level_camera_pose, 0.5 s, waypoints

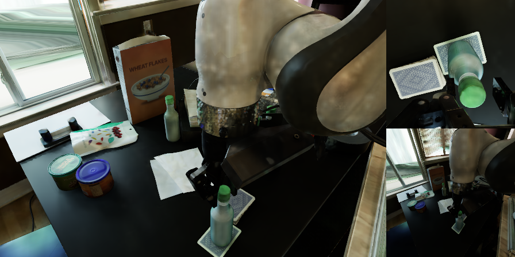R 43 377 298, 0 100 -1, -84 0 -54, 44. Camera 534, -2 59 81, 100 3 0
R511594325500600499416500446044

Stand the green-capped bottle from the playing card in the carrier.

R511591325500600499417499445000
